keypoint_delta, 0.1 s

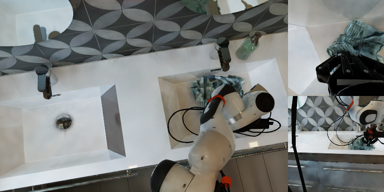R 419 1295 287, 2 99 17, -100 2 -3, 11. Camera 1375, 0 97 25, 100 0 0

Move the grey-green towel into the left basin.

R499499498490501499510500500
